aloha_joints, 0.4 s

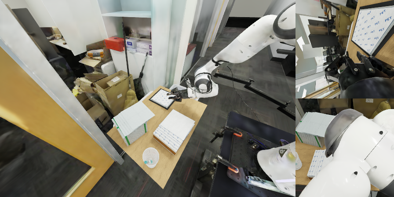R joints -52 51 24 -114 123 142 93, 630 -194 152, 87 23 -43, -41 -12 -90, 40. Camera 389 406 753, 44 -56 -70, -81 -58 -5
[-0.905, 0.885, 0.421, -1.986, 2.153, 2.470, 1.629, 0.45]

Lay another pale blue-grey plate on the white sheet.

[-0.830, 0.898, 0.418, -1.859, 1.379, 2.376, 2.117, 0.46]
